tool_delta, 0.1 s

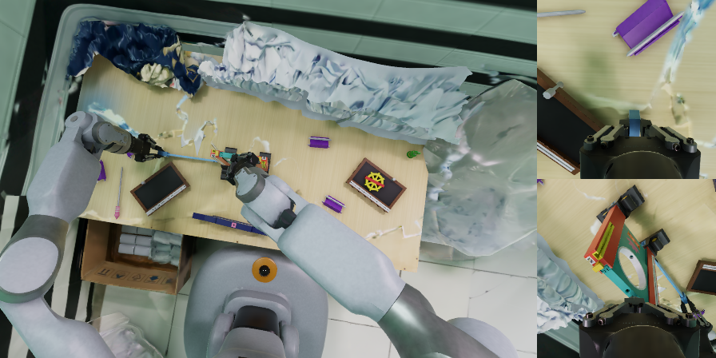R -104 749 111, -33 84 43, -71 8 -70, 0. L -390 965 152, 25 97 -4, 14 0 99, 16. Camera 987, -1 100 6, 100 1 0

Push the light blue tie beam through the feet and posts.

R503503502499501500500 L495500501500500500484
